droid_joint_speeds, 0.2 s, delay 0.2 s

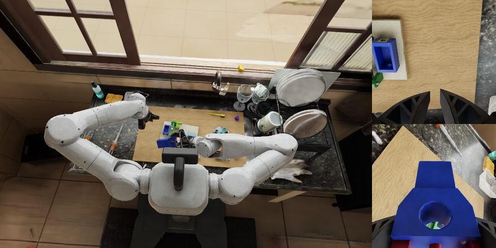R joints -5 -33 -15 -144 25 36 12, 270 52 151, 30 72 -63, 74 24 63, 64. L joints 123 40 -120 -122 17 -32 -44, 395 207 160, 28 -5 -96, 11 99 -2, 20. Camera -178 -25 1209, 47 2 -88, 6 -100 1

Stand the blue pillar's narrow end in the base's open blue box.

[0.36, -0.07, -0.14, 0.10, -0.50, -0.38, 0.42, 0.75, 0.00, 0.00, 0.00, 0.00, 0.00, 0.00, 0.00, 0.78]
